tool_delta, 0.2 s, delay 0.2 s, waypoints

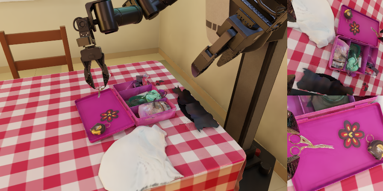R -190 465 816, 17 95 -25, -98 13 -14, 42. L 157 249 506, -31 86 40, 78 -1 62, 91. Camera 546, 0 53 85, 100 0 0

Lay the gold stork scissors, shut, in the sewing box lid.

R494503523500501501490 L500500500500500500501
